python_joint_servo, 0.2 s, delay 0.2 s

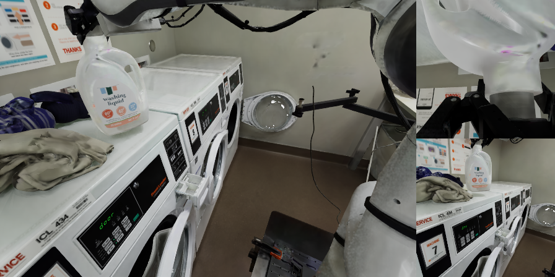R joints -7 -2 4 -94 -9 143 11, 723 -54 300, 76 -15 -63, 17 99 -2, 56. Camera 189 318 349, 39 -75 -53, -89 -46 0
arm.servo_j([-0.130, -0.027, 0.077, -1.635, -0.163, 2.496, 0.188])
arm.gripper.move(0.056)

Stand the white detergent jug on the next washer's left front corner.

arm.servo_j([-0.122, -0.012, 0.078, -1.585, -0.168, 2.482, 0.213])
arm.gripper.move(0.016)
